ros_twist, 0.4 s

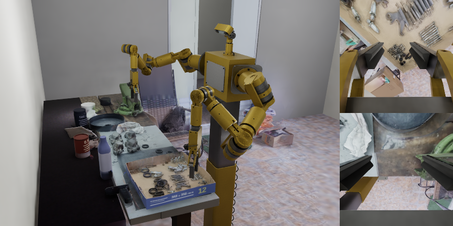R 440 -460 166, 4 3 -100, 0 -100 -3, 91. L 391 502 97, 2 2 -100, -63 -78 -3, 54. Camera 936 1678 869, -32 -88 -34, -94 34 0

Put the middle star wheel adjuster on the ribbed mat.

right_twist: {linear: {x: 0.000, y: 0.000, z: 0.000}, angular: {x: 0.00, y: 0.00, z: 0.00}}
right_gripper: {position: 0.091}
left_twist: {linear: {x: 0.099, y: 0.035, z: -0.012}, angular: {x: 0.05, y: -0.07, z: -1.39}}
left_gripper: {position: 0.056}
